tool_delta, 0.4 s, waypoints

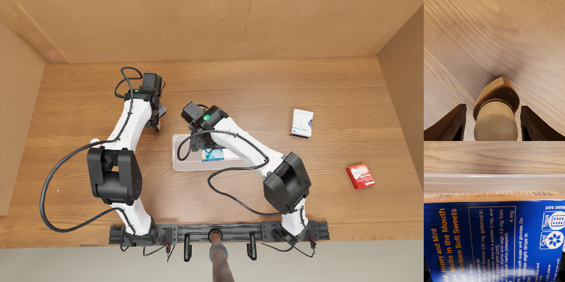R -1 796 255, 1 100 7, 100 -2 6, 94. L -236 812 369, -24 95 20, 68 2 74, 45. Camera 912, 0 95 32, 100 0 0

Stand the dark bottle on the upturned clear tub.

R500499500500501500501 L502501497500501500485
